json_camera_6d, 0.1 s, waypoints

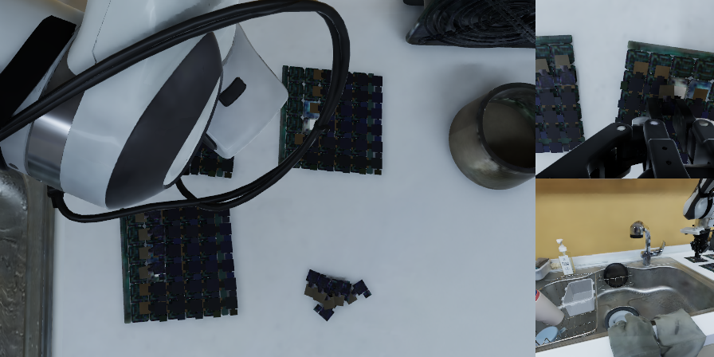R -87 -47 692, -10 25 96, -4 -97 25, 15. Camera 699, 12 -23 -97
{"arm": {"position": [-0.087, -0.047, 0.692], "rotation": [-0.994, 0.010, -0.104, -0.036, -0.968, 0.247], "gripper": 0.015}}

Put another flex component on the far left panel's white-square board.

{"arm": {"position": [-0.095, -0.056, 0.690], "rotation": [-0.989, -0.113, -0.097, 0.086, -0.966, 0.245], "gripper": 0.002}}
